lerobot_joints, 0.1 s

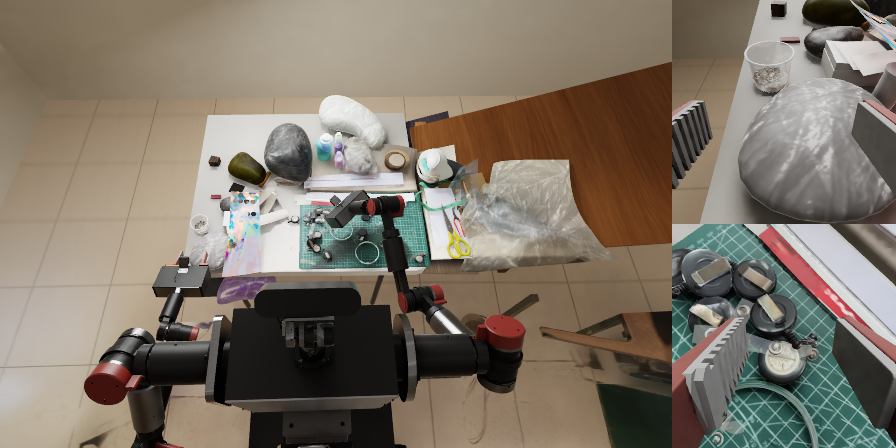R joints 139 -106 -91 -58 7 77 -35, 566 -60 48, 45 37 -82, 70 -71 7, 42. L joints -49 -88 106 -140 27 34 -19, 388 397 82, 92 -2 -40, -2 -100 0, 70. Camera -135 -26 1236, 48 -3 -88, -3 -100 2
{"right_j1.pos": 139.2, "right_j2.pos": -105.8, "right_j3.pos": -91.3, "right_j4.pos": -57.7, "right_j5.pos": 7.3, "right_j6.pos": 76.6, "right_j7.pos": -35.0, "right_grip.pos": 60, "left_j1.pos": -49.2, "left_j2.pos": -87.8, "left_j3.pos": 105.9, "left_j4.pos": -139.5, "left_j5.pos": 26.6, "left_j6.pos": 34.5, "left_j7.pos": -18.9, "left_grip.pos": 100}

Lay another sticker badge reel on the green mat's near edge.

{"right_j1.pos": 138.9, "right_j2.pos": -105.9, "right_j3.pos": -91.5, "right_j4.pos": -57.6, "right_j5.pos": 7.0, "right_j6.pos": 76.5, "right_j7.pos": -34.7, "right_grip.pos": 59, "left_j1.pos": -49.2, "left_j2.pos": -87.8, "left_j3.pos": 105.9, "left_j4.pos": -139.5, "left_j5.pos": 26.6, "left_j6.pos": 34.5, "left_j7.pos": -18.9, "left_grip.pos": 100}
